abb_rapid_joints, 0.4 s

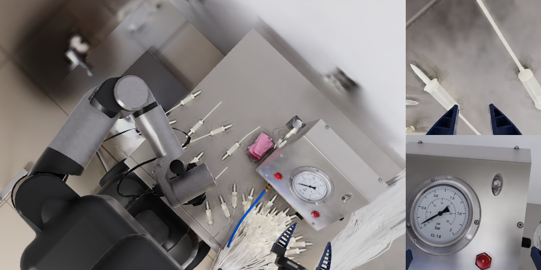R joints 29 -9 -32 -131 97 -50 34, 338 -326 210, 93 25 -28, 26 -97 -1, 102. L joints -76 32 -87 -117 -117 -75 18, 213 -5 59, 0 -7 -100, 54 84 -6, 27. Camera 287 50 1232, 4 3 -100, 70 -71 1
T_ROB_R: MoveAbsJ [28.9,-9.4,-31.8,-131.1,96.7,-50.0,33.7], vmax, fine, tool0;
T_ROB_R: g_MoveTo 102.2;
T_ROB_L: MoveAbsJ [-75.7,31.8,-86.8,-117.2,-117.1,-75.2,17.8], vmax, fine, tool0;
T_ROB_L: g_MoveTo 26.6;

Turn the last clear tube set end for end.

T_ROB_L: MoveAbsJ [-77.3,42.2,-88.9,-122.0,-115.1,-72.5,10.5], vmax, fine, tool0;
T_ROB_L: g_MoveTo 27.1;
